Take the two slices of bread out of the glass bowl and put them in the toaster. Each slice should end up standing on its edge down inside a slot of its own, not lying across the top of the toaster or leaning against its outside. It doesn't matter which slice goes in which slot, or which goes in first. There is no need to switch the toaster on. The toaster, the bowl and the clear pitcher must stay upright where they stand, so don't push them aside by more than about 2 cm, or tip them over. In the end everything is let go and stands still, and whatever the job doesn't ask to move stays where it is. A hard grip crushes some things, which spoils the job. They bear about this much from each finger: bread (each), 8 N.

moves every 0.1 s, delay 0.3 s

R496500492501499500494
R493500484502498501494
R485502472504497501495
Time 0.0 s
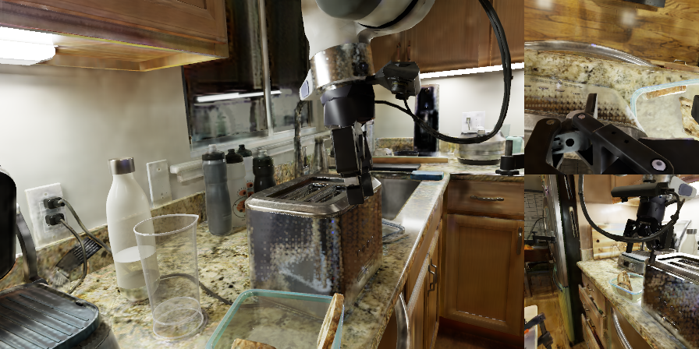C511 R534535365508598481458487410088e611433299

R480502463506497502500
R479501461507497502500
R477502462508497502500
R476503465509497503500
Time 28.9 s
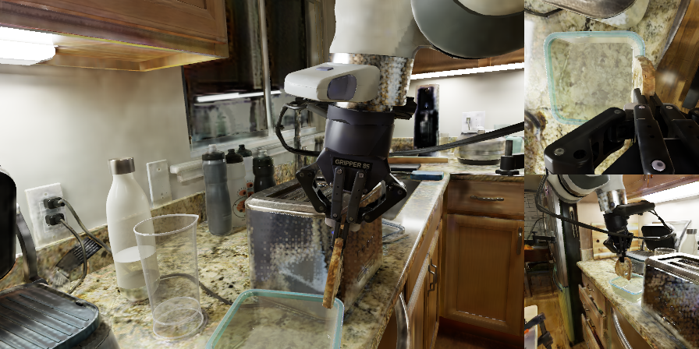C511 R522539348486598513593517467006e629433286

R522447544496510496500
R516456555495510495500
R507473560496509495500
R498487562496508494500
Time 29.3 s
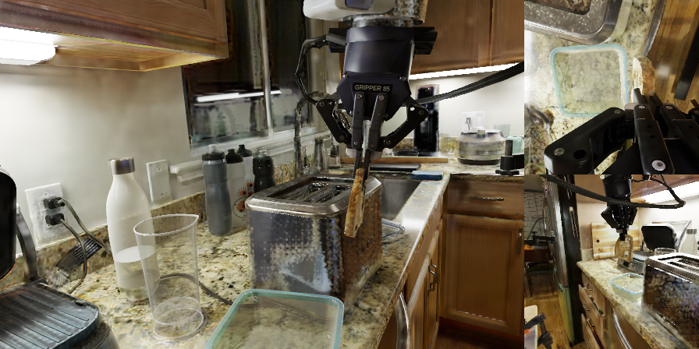C511 R531518353489599510591514461006e637435283

R492497560496508494500
R488505559497507494500
R487508560497507494500
R487510560497506494500
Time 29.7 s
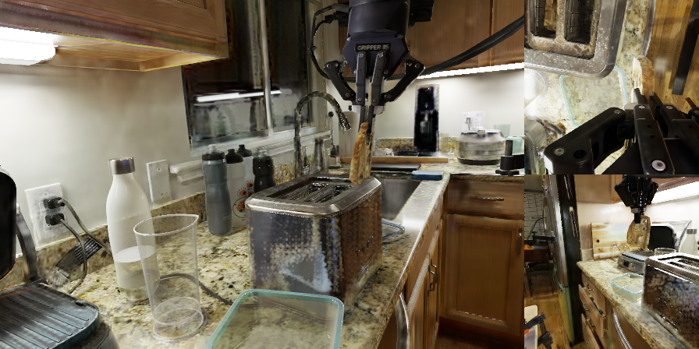C511 R535507367491599506588510453006e633434286

R489509545498504495500
R490509542499504496500
R490509538499504497500
R492508537499504497500
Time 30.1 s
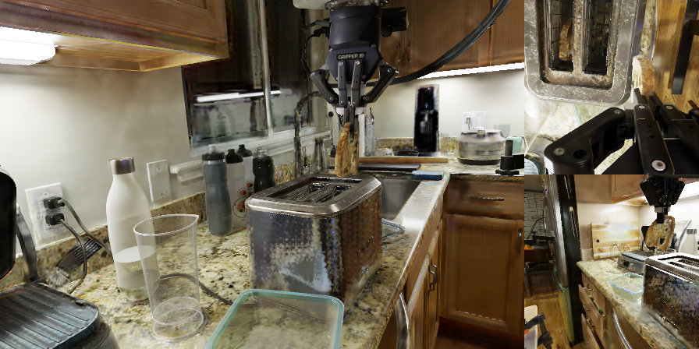C511 R533508381495600503585505448006e622433294

R493508535499504497500
R494508532499503497500
R495507526499503498500
R495507523500502498500
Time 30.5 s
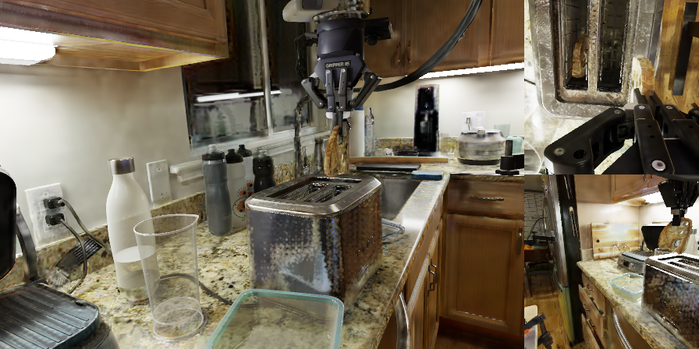C511 R531510390497600502584503446006e613433299

R496506521
R497506520500502498500
R497507520499502498500
R498507520499503498500
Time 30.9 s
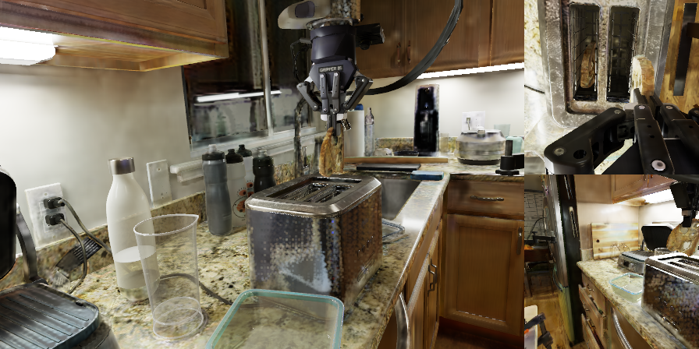C511 R530510395498600501583502444006e609434303

R498507519
R498507516
R498507513
R499506511
